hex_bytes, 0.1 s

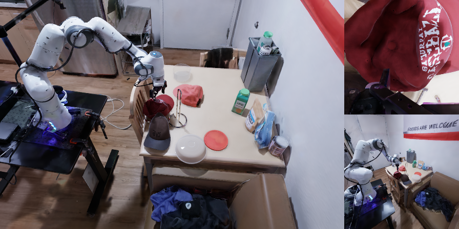R -80 1118 1083, 1 100 -3, 61 2 79, 88. Camera 1253, 1 77 64, 100 -1 0

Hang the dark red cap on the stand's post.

81A81B80E7CE82D80F000
